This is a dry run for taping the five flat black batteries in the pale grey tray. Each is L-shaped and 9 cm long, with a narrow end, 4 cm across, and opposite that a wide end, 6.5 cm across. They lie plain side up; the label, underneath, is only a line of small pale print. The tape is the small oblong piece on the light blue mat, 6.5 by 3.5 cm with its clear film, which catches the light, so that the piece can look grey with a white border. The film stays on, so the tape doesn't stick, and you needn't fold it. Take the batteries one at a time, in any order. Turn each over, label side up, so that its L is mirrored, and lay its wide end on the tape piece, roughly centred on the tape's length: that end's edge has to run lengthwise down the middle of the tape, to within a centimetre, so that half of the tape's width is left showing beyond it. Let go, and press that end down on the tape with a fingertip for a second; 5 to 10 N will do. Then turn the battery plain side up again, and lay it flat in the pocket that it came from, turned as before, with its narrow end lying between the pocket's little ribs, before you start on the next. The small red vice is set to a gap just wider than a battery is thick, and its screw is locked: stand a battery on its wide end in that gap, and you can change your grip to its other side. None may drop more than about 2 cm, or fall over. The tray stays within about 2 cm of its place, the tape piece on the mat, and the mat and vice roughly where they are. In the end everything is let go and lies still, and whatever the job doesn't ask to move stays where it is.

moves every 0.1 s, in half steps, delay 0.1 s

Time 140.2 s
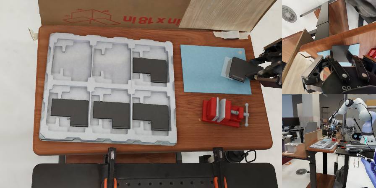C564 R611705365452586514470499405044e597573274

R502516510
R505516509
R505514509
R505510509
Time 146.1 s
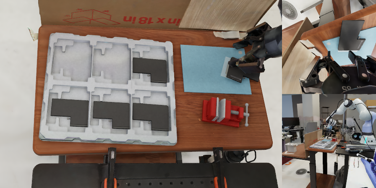C564 R599705375453587515469500405057e593575279

R501522496
R498524496
R499524494
R499522494
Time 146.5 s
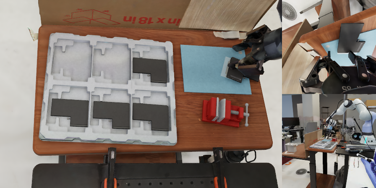C564 R600707374453587515469499405057e594576279

R499528492
R499526492
R499526492
R499526492
R499526492
R499526492
R499526492
R499526492
R499526492
R499526492
R499526492
R499526492
R499526492
R499526492
R499526492
R499526492
R500494497
R499460502
R504460498
R507462495
R522468479500498503500
R536476465501498506500
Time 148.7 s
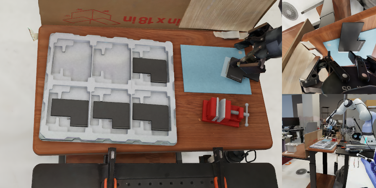C564 R601705375453587516468500405057e594575278

R546482455499496507500
R547484451500494510500
R539484454501494508500
R527484463502494510500
